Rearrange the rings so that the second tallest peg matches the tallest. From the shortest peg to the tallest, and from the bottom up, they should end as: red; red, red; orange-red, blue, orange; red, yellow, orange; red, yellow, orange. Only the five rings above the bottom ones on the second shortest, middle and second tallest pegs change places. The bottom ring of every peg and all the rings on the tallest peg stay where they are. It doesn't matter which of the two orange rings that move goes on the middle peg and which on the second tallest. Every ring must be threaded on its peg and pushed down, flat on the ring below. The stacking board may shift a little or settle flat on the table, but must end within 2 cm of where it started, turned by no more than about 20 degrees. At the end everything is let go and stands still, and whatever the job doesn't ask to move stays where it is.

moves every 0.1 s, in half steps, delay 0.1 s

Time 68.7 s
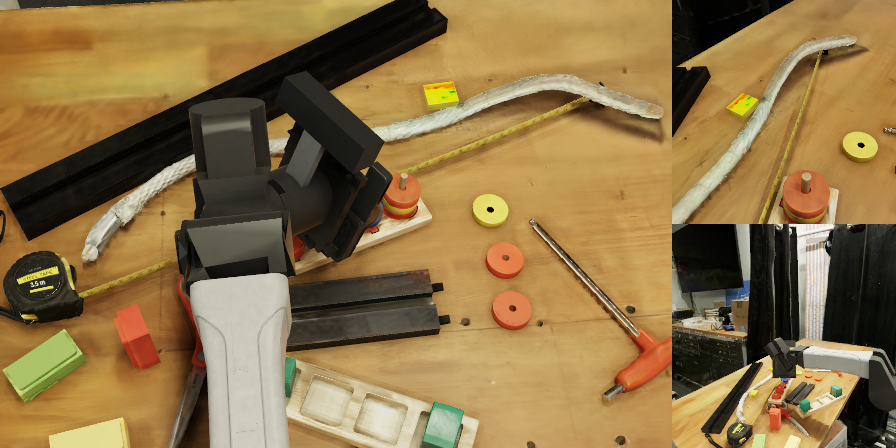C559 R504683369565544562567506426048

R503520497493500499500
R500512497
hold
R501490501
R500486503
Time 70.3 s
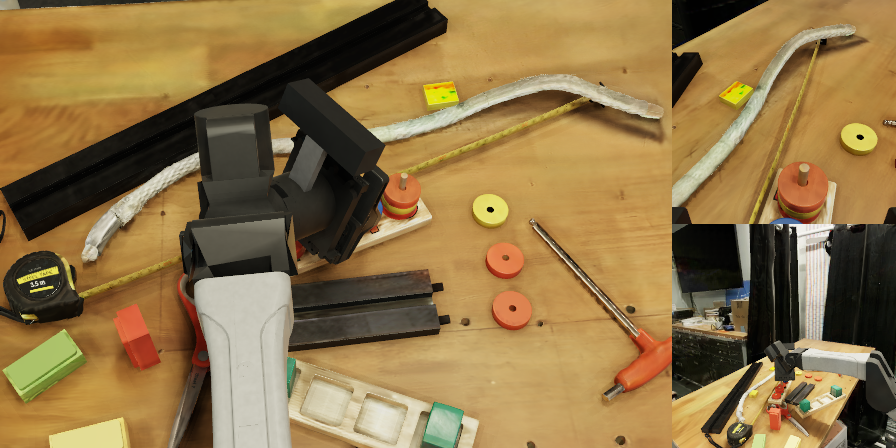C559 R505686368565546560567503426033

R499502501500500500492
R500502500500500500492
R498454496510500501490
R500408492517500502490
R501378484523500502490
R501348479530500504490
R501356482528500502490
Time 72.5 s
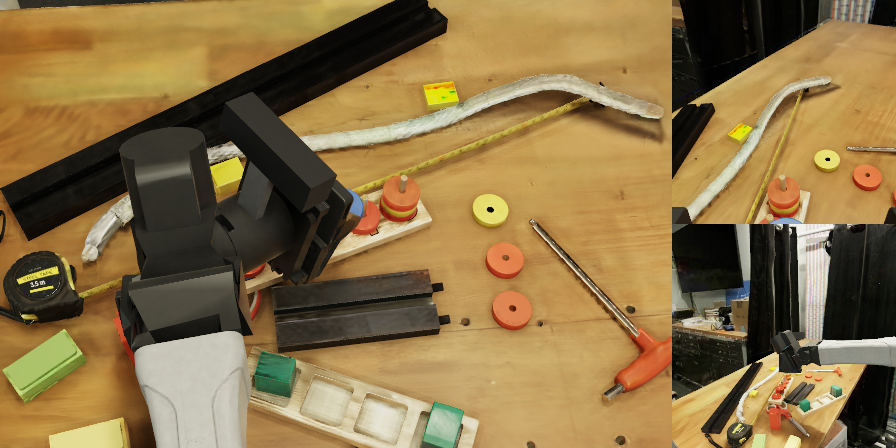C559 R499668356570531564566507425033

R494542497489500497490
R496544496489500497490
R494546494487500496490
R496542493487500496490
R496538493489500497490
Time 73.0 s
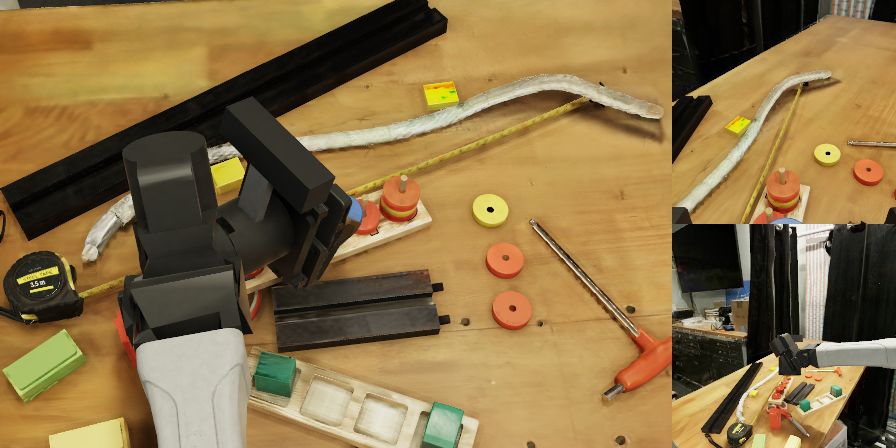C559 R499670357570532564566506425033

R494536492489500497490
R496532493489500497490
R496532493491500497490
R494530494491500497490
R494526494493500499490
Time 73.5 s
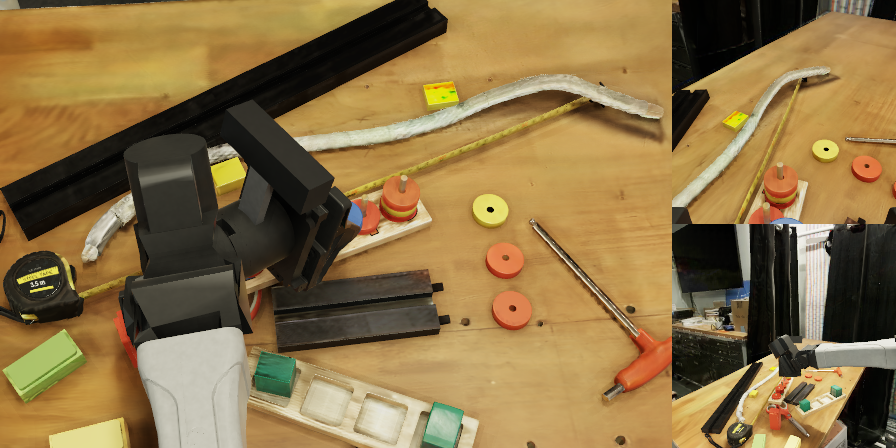C559 R499672356570533563566503425033

R494518497
R494510497
R494504497
hold
hold
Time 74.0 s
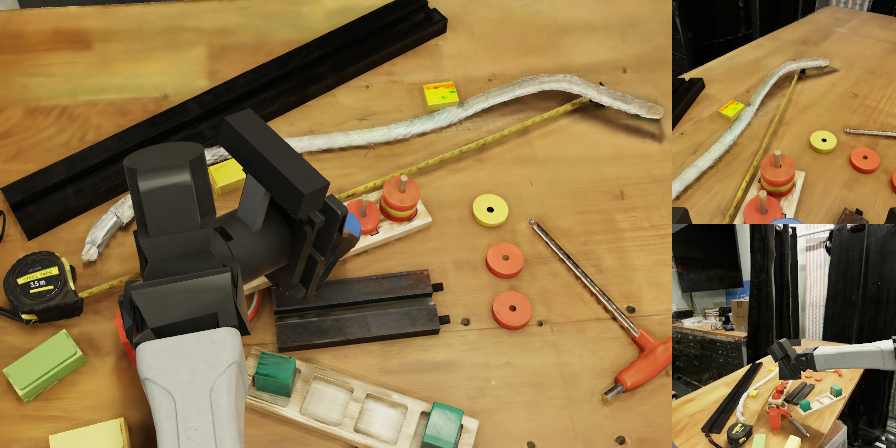C559 R499675356570535562566500425033

R500496500
R501496501
R501496501
R501496501
R501496501
R501496501
R500496500
R500496500
R488480524509500503490
R475464546517500505490
R475476546514500505490
R481494529509498503490
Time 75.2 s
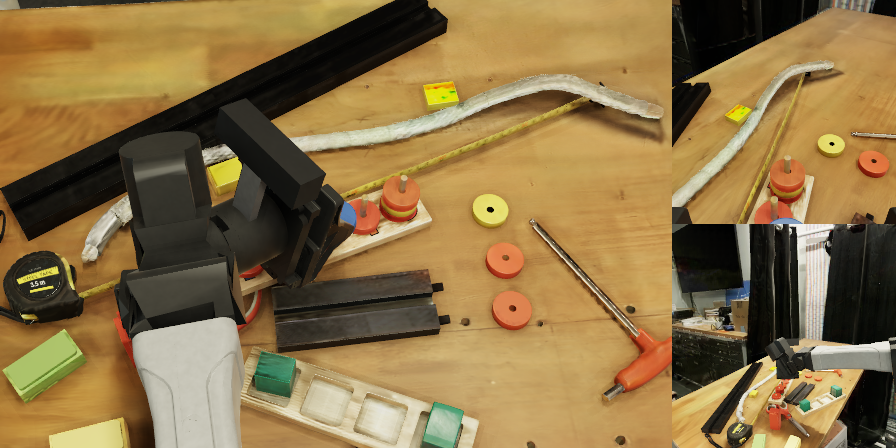C559 R497674359570533563566504425033

R490514510500498500490
R496520507497500500490
R496524507
R496526507496500499490
R496524507
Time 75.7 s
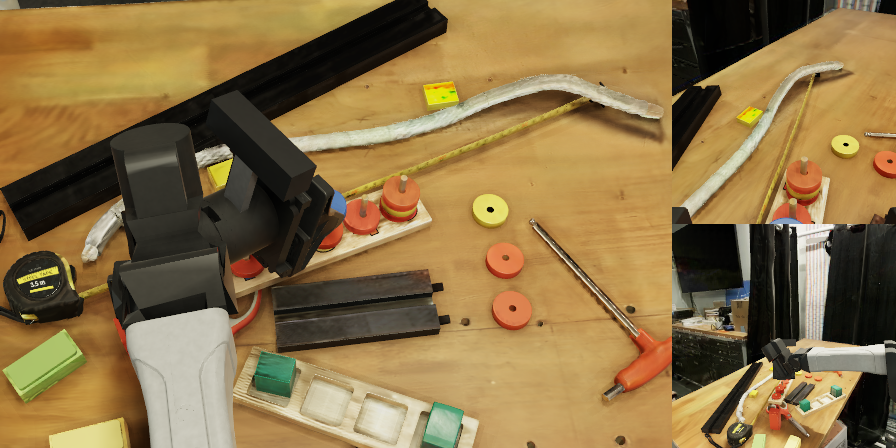C559 R496675361570533564566504425033

R496522507497500500490
R497516506
R497510506
R497506506
R499502504
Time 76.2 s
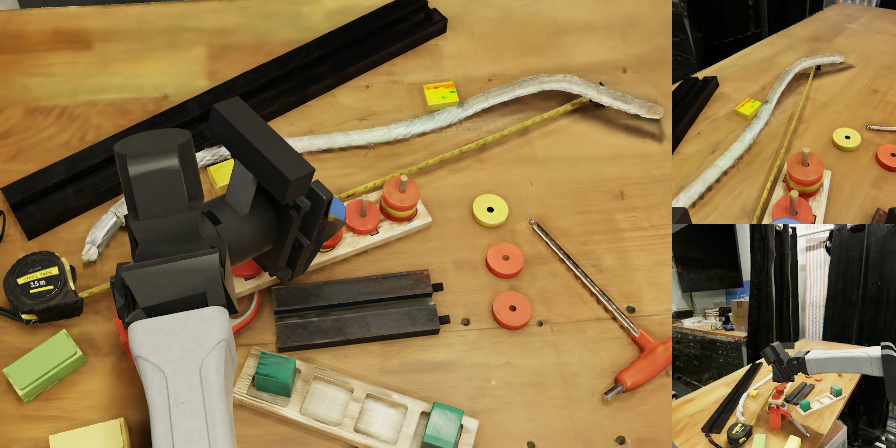C559 R495678362570534563566503425033

R497502503
R497502503
R499502504
R497502503
R497500503
R497494503
R497492503
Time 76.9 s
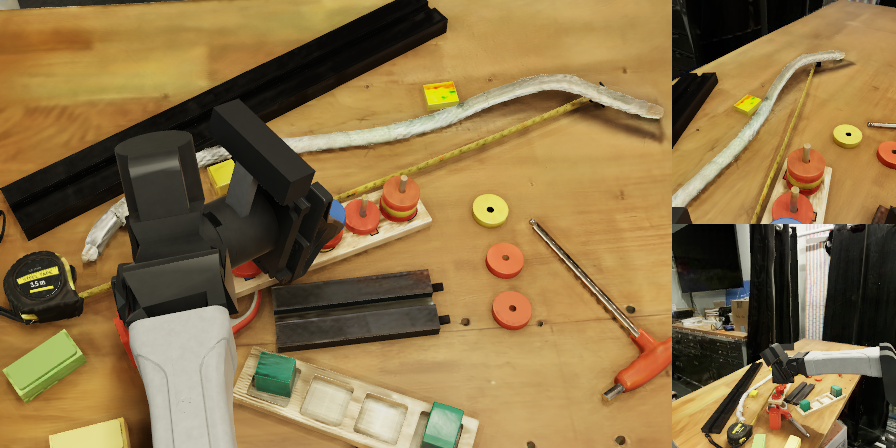C559 R495679362570535563566502425033

R497492503
R499494501
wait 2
R499506501
R499512501497500500490
R500520503
R500528503496500499490
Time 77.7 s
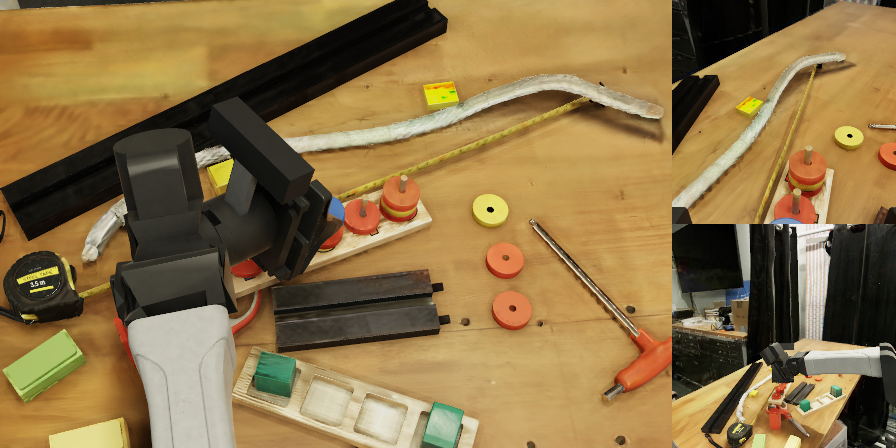C559 R495679362570534563566503425033

R500532503493500499490
R501532501493500499490
R501528501
R499530504494500500490
R499534510
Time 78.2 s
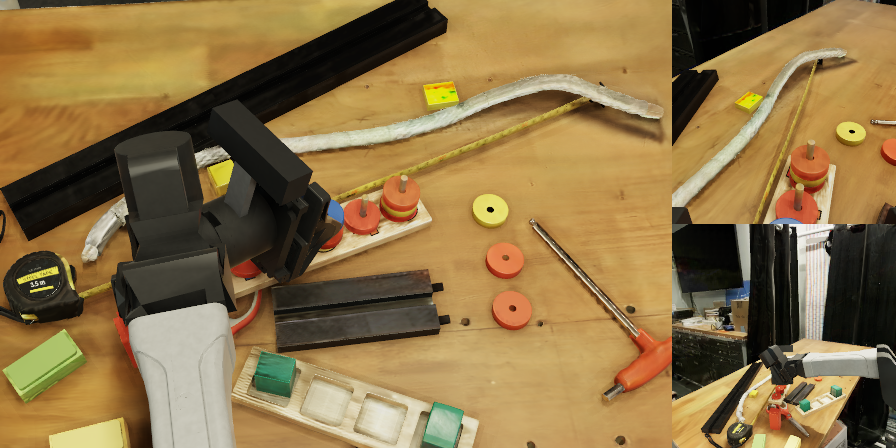C559 R495681363570535562566502425033

R499534507494500500490
R500522500
R501500496
R500490497
R500490497
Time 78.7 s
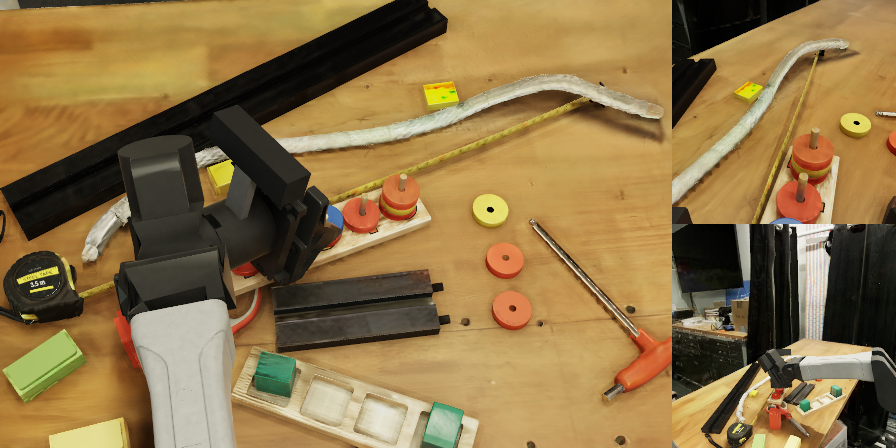C559 R495685364571536561566500424033

R501492499
R501494499
R500494497
R501494499
R501494499
R501496499
R501494499
R501494499
R500494500
R500494500
R500494500
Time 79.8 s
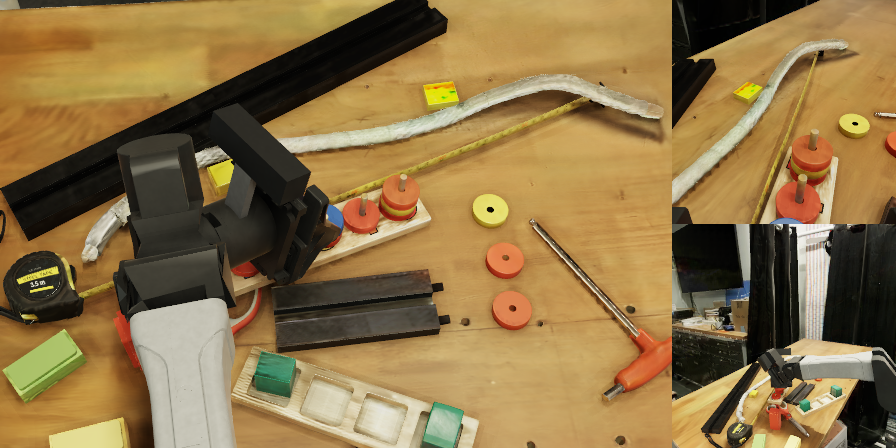C559 R495684364571536561565499424032

R500494500503498500517
R500494500503498500517
R500494500503498500513
R500494500
R500494500
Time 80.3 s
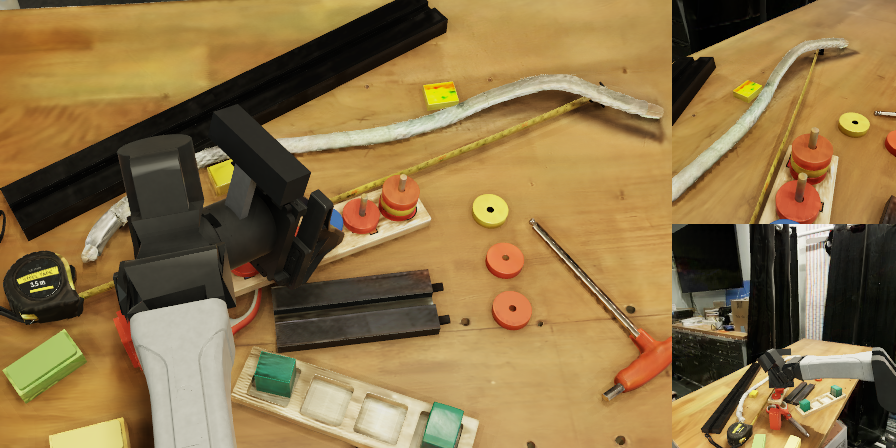C559 R495685364570537561566499425048

R500488503
R501486501
R501444496511500503500
R504402490520500502500
R507370484526500505500
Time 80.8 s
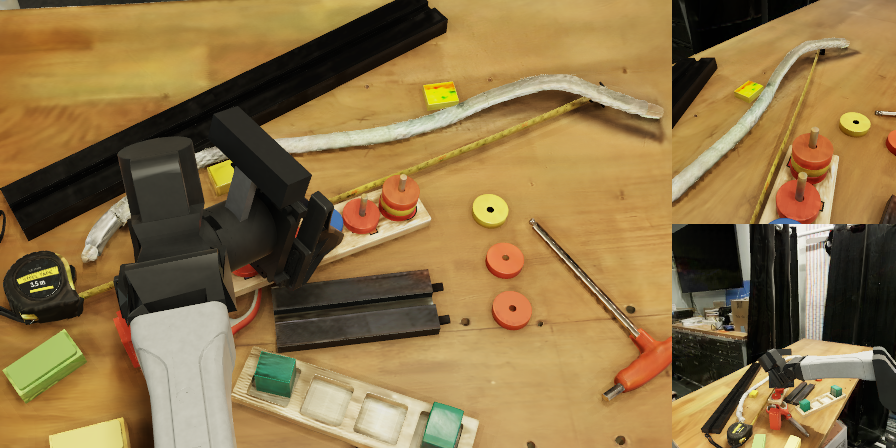C559 R495683363570536562566501425048

R508356480528500505500
R517380486524496507500
R523412494518492504500
R537452511509486503500
R553482523503482500500
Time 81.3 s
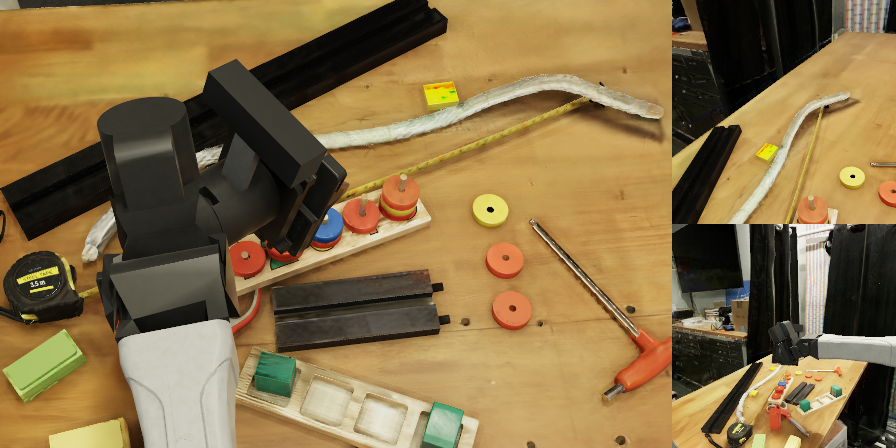C559 R496657360567526570568518429048

R569508533496472496500
R576520534491464495500
R553514529493468493500
R550504523494464492500
R551500519494460489500
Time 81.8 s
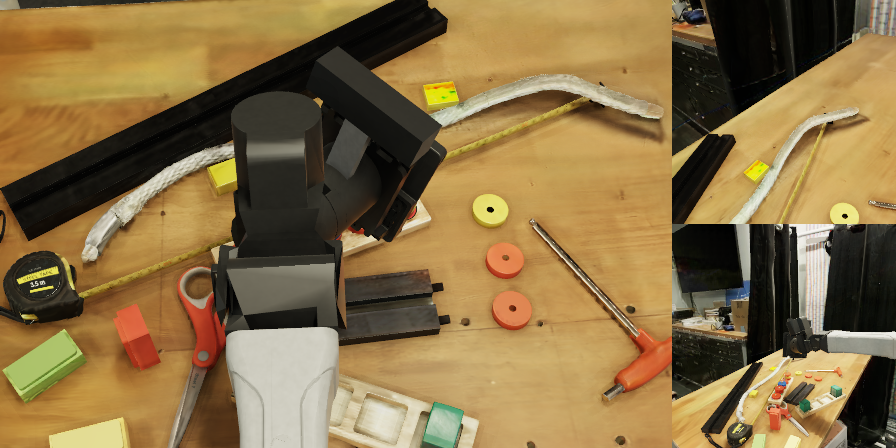C559 R513658364558528577576515437048

R537500516496462490500
R553500512497462486500
R564502506497458483500
R545502505498466484500
R543504505498466484500
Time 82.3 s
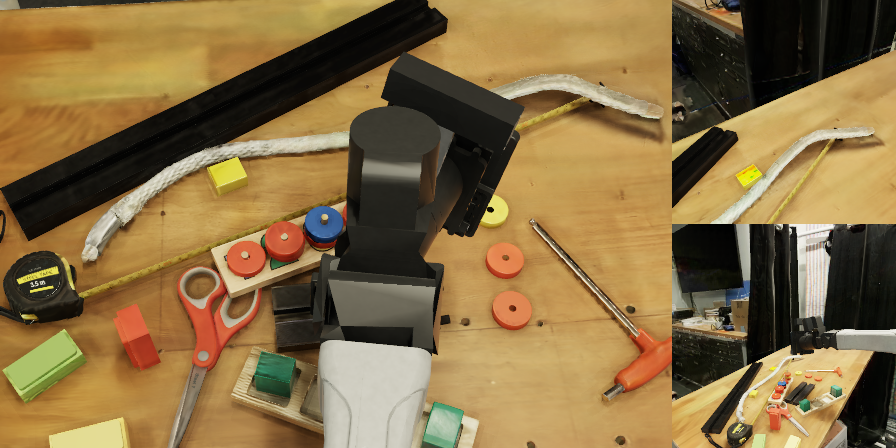C559 R525659365542528586589509454048

R538506503500466483500
R526532508495468487500
R521556512491474492500
R514578517487484496500
R503596523483490500500
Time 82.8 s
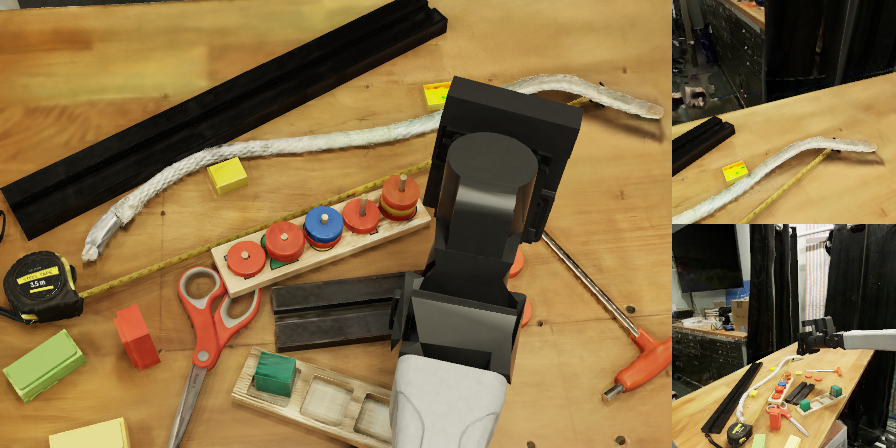C559 R533662364529527592595502469048

R502614524480494503500
R503632520475496506500
R503634514472498506500
R502624507472498506500
R500612503473500505500
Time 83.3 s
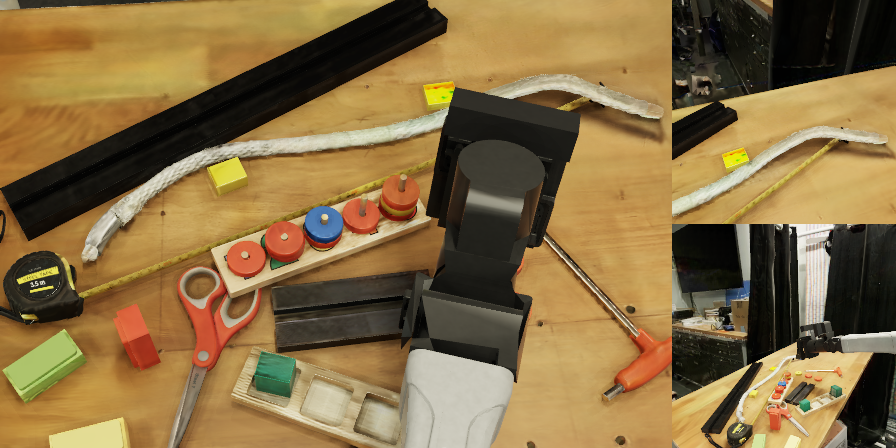C559 R533669366526531592596501472048

R501610499473500505500
R501612499472500506500
R503616497470500508500
R501620496469500506500
R500620494469500506500
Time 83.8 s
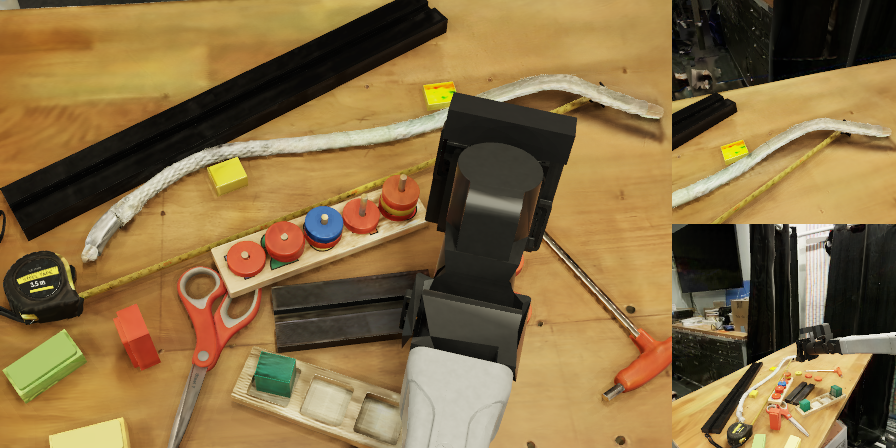C559 R533672366526533591596501473048

R500612494472500506500
R501604493472500506500
R500602494475502506500
R500600494475500506500
R501598496475502506500
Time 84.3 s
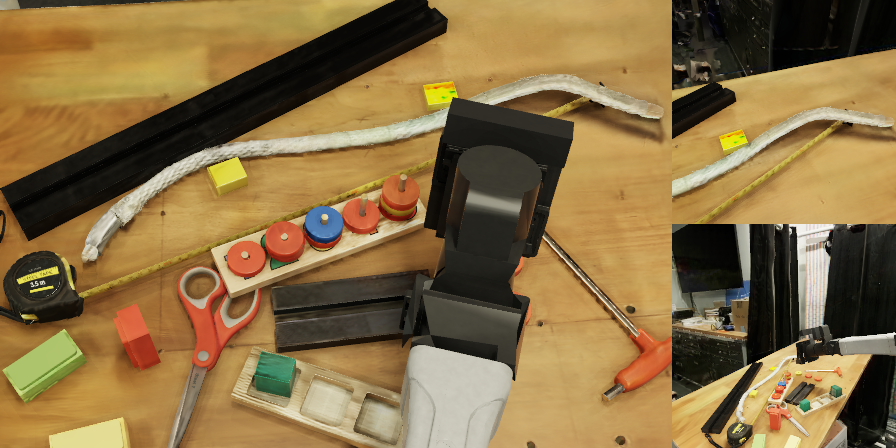C559 R533674366525535590596500473048

R503598494475502506500
R501598496476502505500
R503588494479502505500
R503560494483502503500
R501526496493502502500
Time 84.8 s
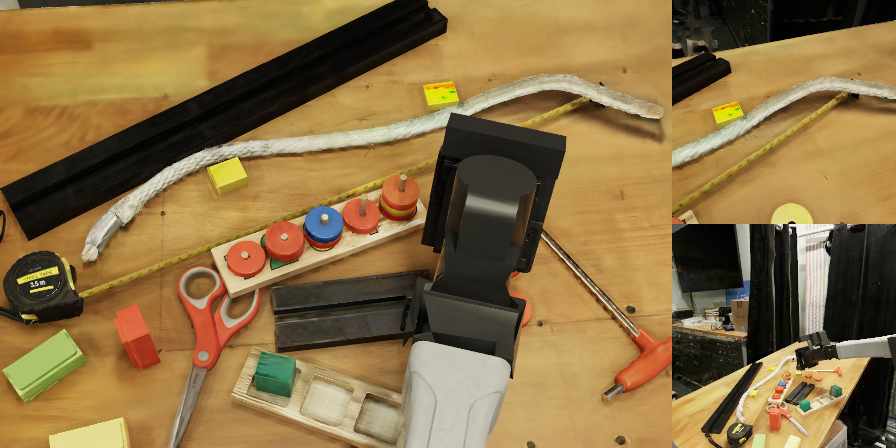C559 R533685365524544587596500473048

R503500500
R502486504
R503486506
R502486504
R504486504
R503486506
R502486504
R502488504
R503488503
R503490503
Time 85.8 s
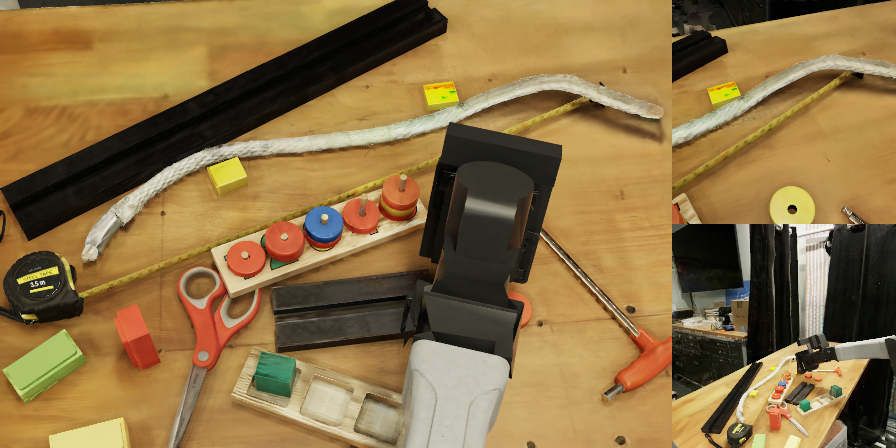C559 R533688365524547585596500473048

R501492501
R500494500
R501496499
R501496499
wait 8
R510486521504500498500
R521478539508502497500
R524474550511502497500
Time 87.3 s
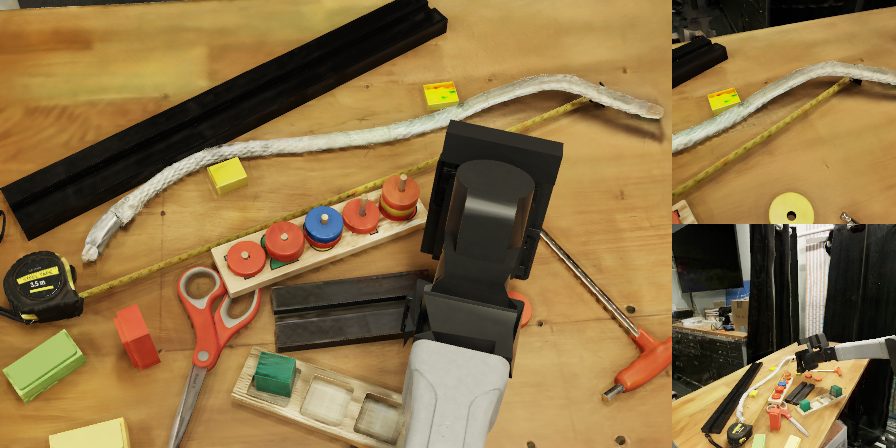C559 R533685366525544586596500473048

R518510539503500500500
R512556520492500503500
R509582508485500505500
R507580507485500505500
R506570506486500503500
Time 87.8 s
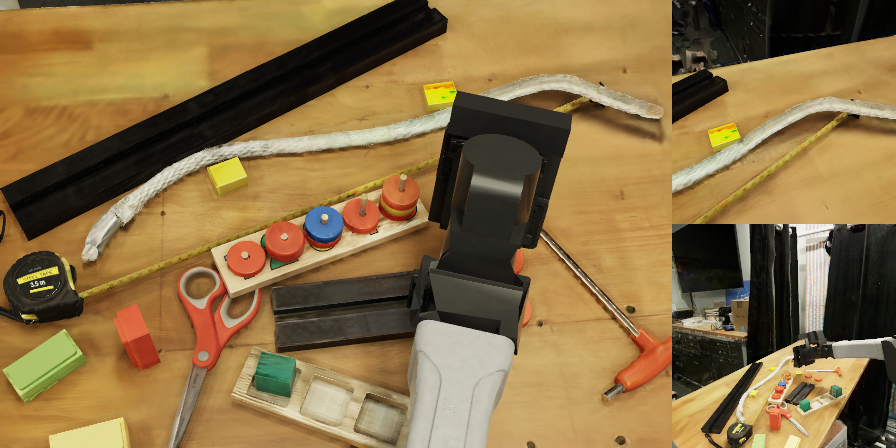C559 R535682371525539588596500472048

R507560504489500503500
R507558504489500503500
R506560503489500503500
R506564503487500505500
R506562503489500503500
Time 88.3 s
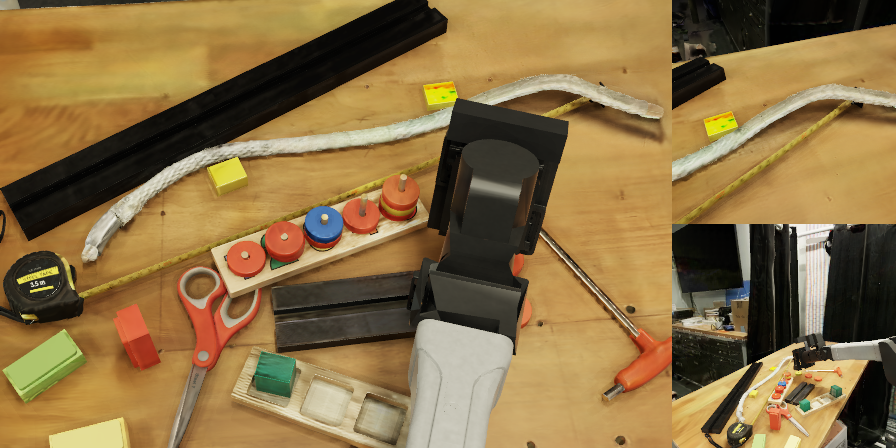C559 R535685372525541588596500472048

R506556503489500503500
R506552503489500503500
R506550503490500502500
R506548503492500503500
R506546503492500503500
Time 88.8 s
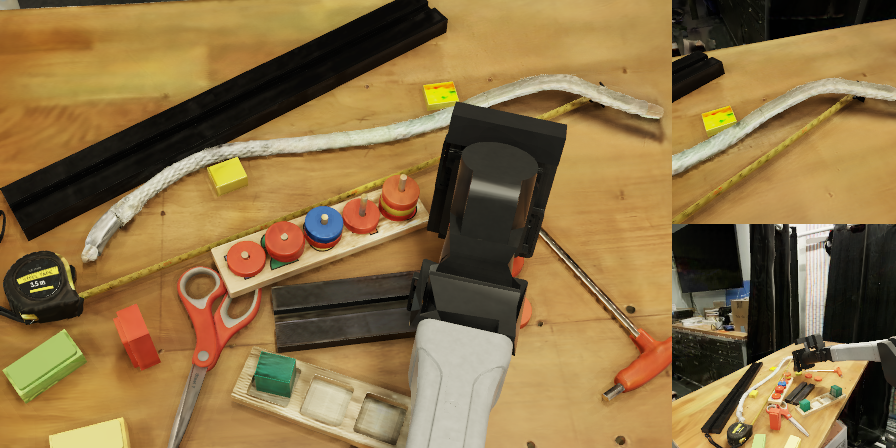C559 R535687372525542587596500472048

R506540503492500503500
R503522503
hold
R497496500
R497502497
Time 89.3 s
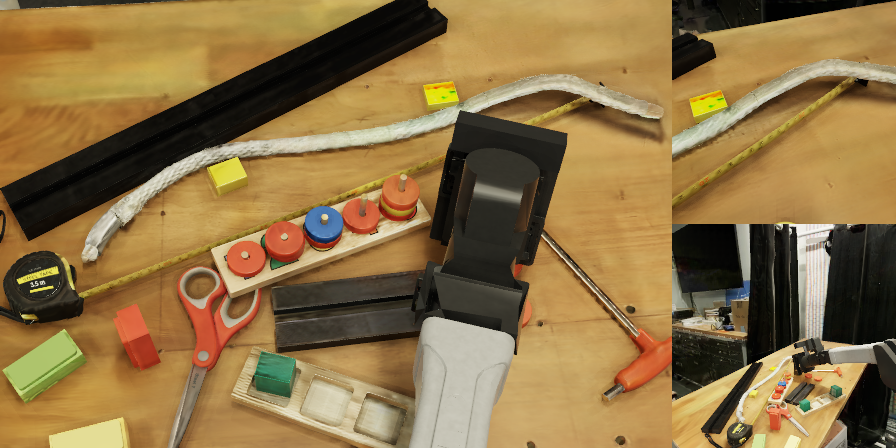C559 R536693372525545586596500472048

R497502497
R496502499
hold
hold
hold
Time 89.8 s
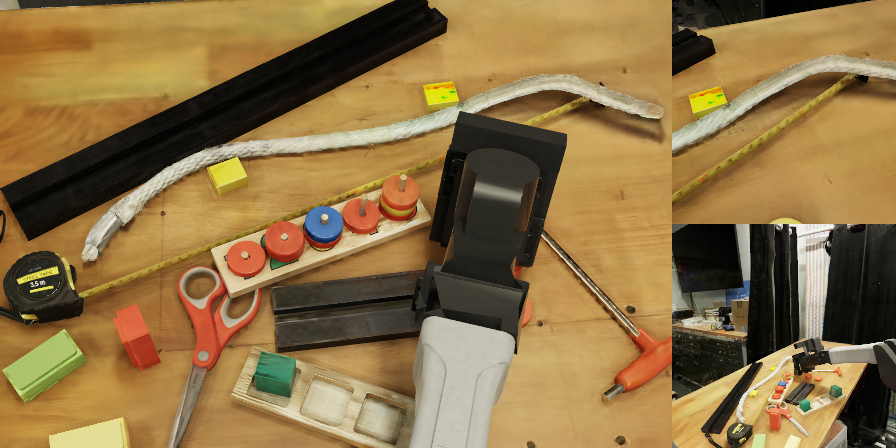C559 R536693372525546585596500472048

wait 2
R500500500500500500475
R500500500500500500475
R500500500500500500487
R500500500500500500492
R500500500500500500492
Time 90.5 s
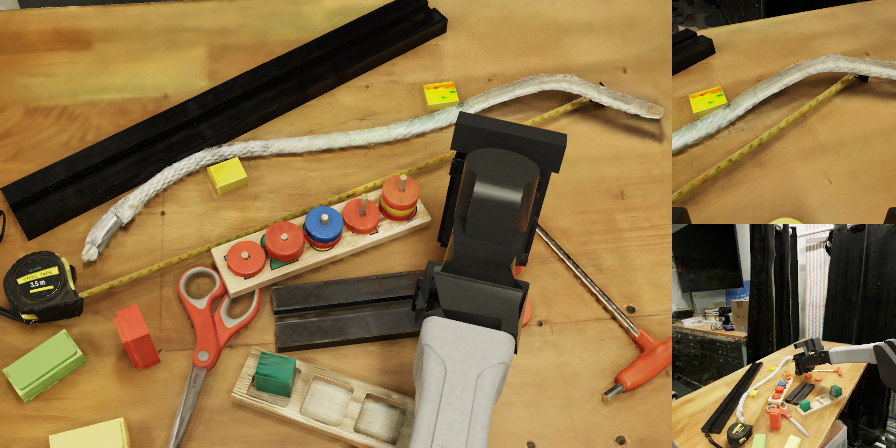C559 R536693372525546585596500472033

R500500500500500500492
R500454497508500497490
R498408496515500495490
R496368490523502494490
R494328486530502492490
R494332486530502492490
R498352487527502492490
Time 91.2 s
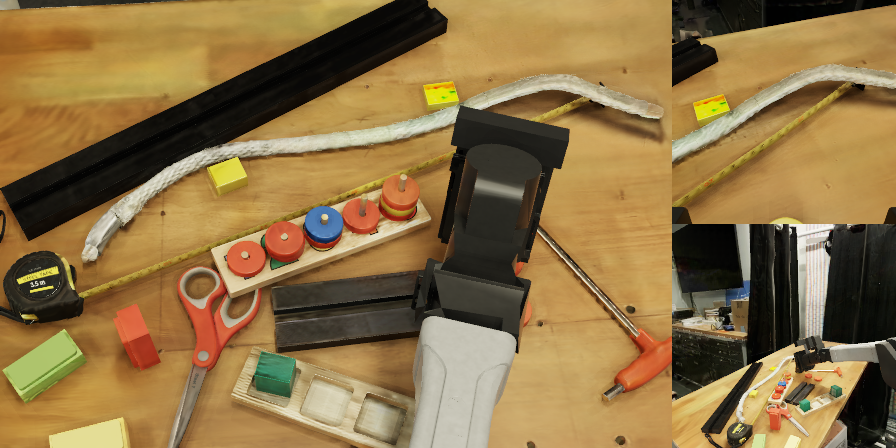C559 R536688371525544586596500472033

R493364485524506495490
R484370482523510497490
R470376479520518500490
R454372478520524502490
R436380474519534507490
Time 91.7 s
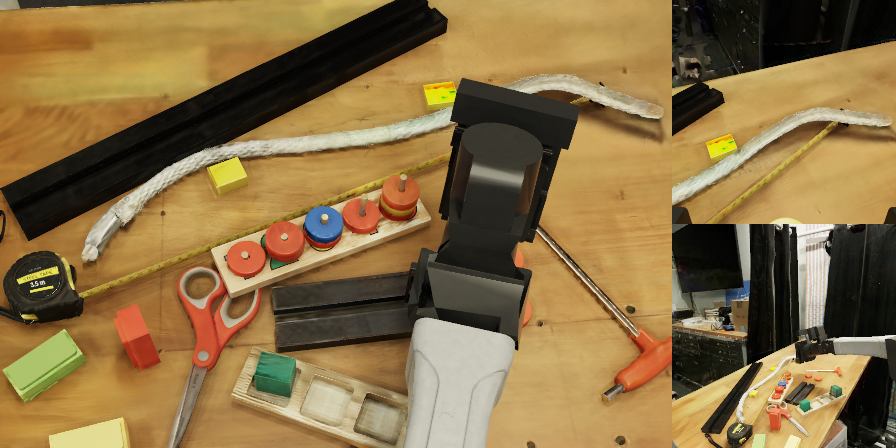C559 R535675370529537588595501468033

R429392468517542508490
R428408453514552511490
R432416443514558511490
R442416433517560508490
R449412426518562504490
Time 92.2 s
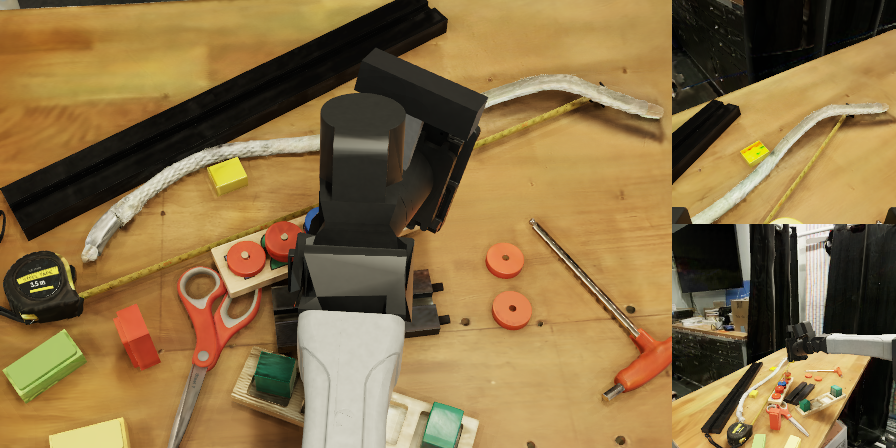C559 R517667368546537581586506449033

R462418427518556501490
R470426433520552500490
R489458451513540498490
R502482466506530497490
R509496479503520497490
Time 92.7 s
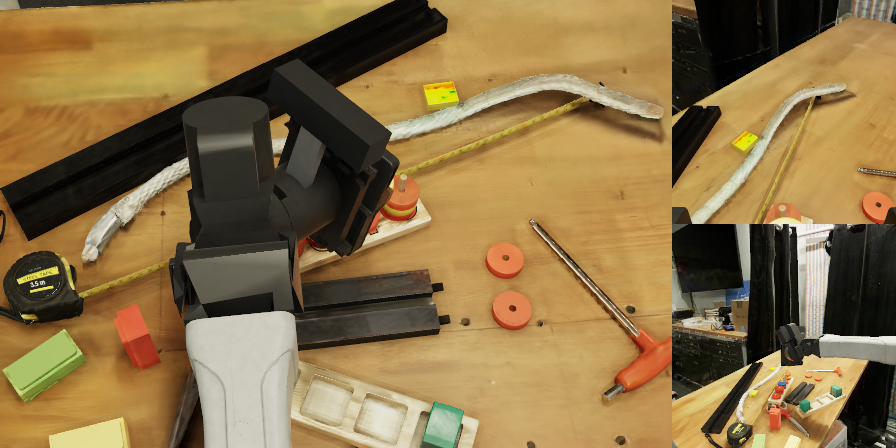C559 R506665361565534568571506430033

R511510488500514497490
R506524494497510497490
R503534497494508497490
R500538497493506499490
R500536497493504499490
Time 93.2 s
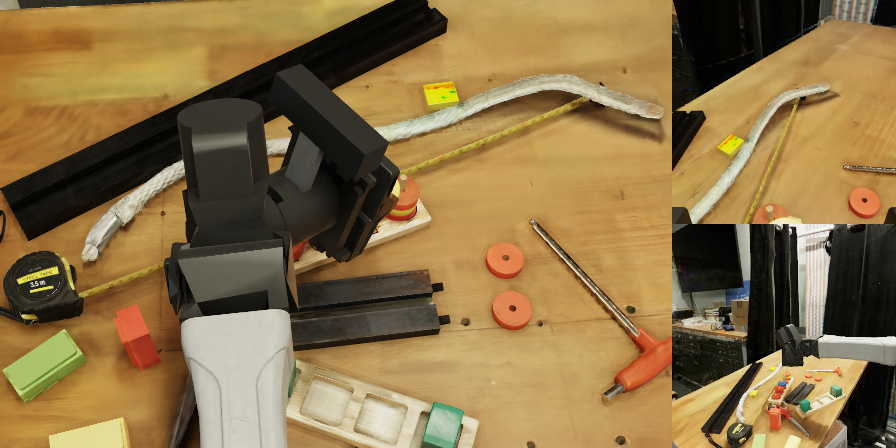C559 R507666360569534564567505426033

R498530496494504497490
R498528496494504497490
R498530496494504497490
R500534497494504497490
R498528496494504497490
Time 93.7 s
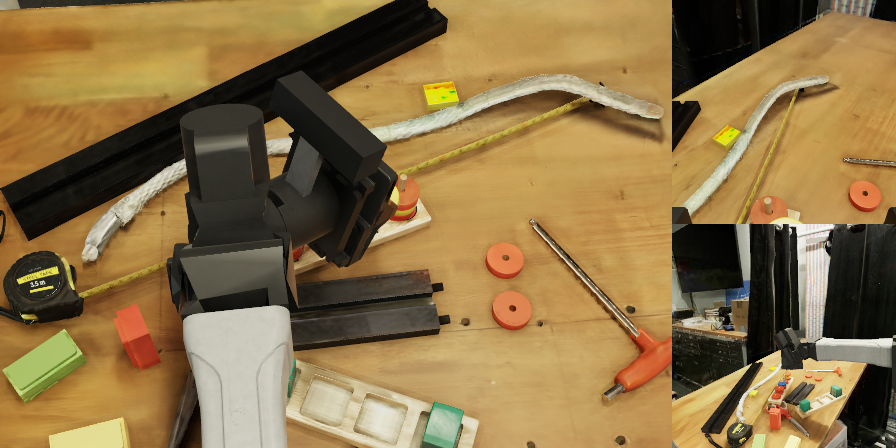C559 R507670360569535563566503425033

R500522494496504499490
R500518494
R498516493
R498516493
R498516493
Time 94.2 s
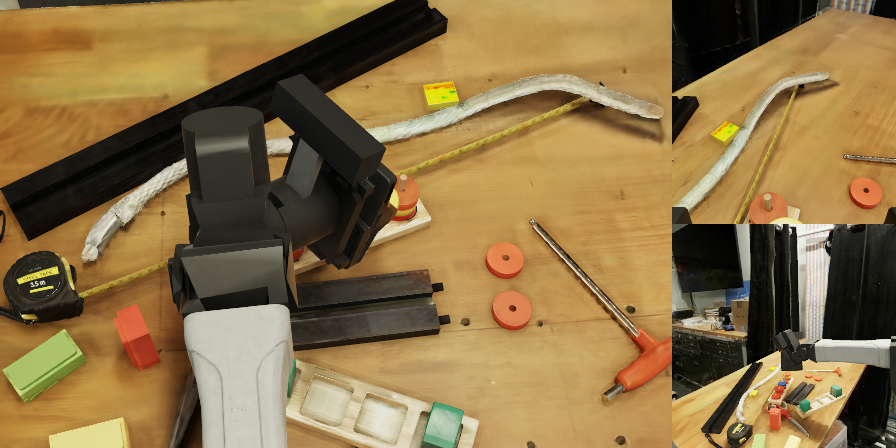C559 R507671360569536563566503425033

R500516494
R497516494
R497512497
R499506499
hold
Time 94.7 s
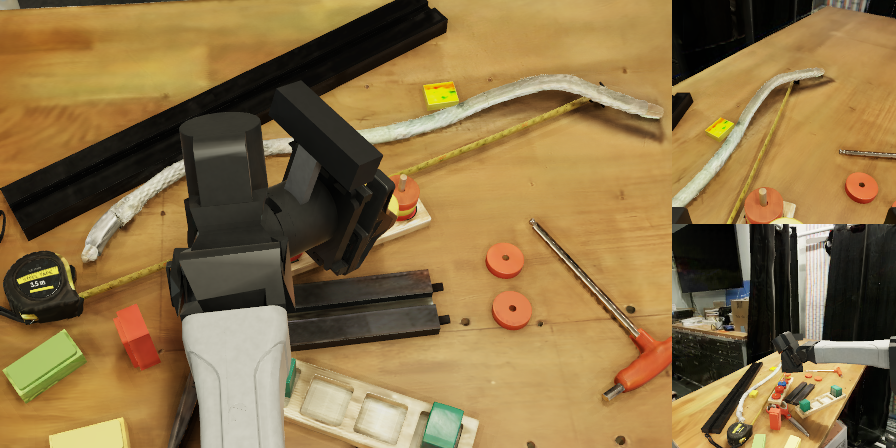C559 R507673360570536561565501424033

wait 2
R493488521508498500490
R487476540517496500490
R483468553523494500490
R483454553525494499490
R487456540520496500490
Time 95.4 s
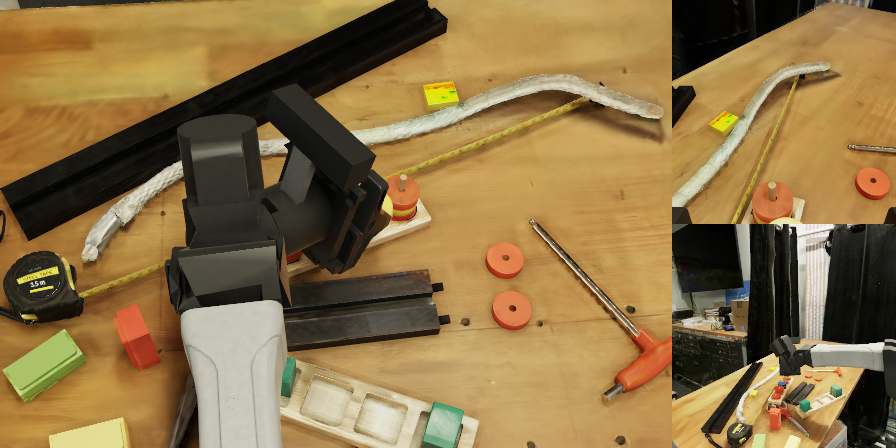C559 R506676363570536561566501424033

R491462530516496498490
R495474523510496498490
R496484518507496498490
R498486517507498498490
R498486517506498497490
